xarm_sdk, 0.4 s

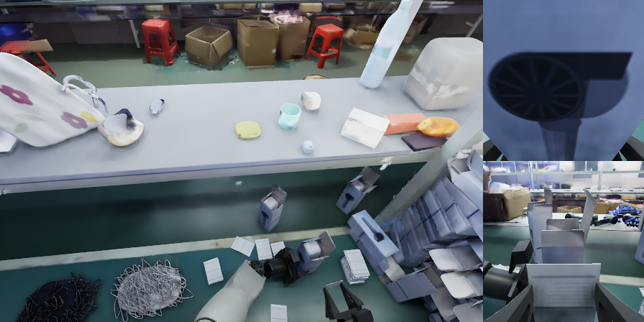R 340 -241 187, 97 25 -1, 25 -97 -1, 52. L 464 -194 46, 24 -92 -30, -97 -25 0, 67. Base. Camera 159 59 990, 66 -2 -75, 0 -100 2
right.set_servo_cartesian([340.5, -241.4, 186.7, -141.1, -89.5, -24.2])
right.set_gripper_position(489)
left.set_servo_cartesian([463.7, -193.8, 45.8, -180.0, -72.4, -75.5])
left.set_gripper_position(637)
base.move(0.0, 0.0, 0.0)

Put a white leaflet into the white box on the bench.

right.set_servo_cartesian([345.0, -243.9, 189.4, -109.8, -89.9, -55.6])
right.set_gripper_position(465)
left.set_servo_cartesian([467.3, -195.0, 46.1, -181.0, -71.5, -73.6])
left.set_gripper_position(609)
base.move(-0.1, 0.0, 0.0)
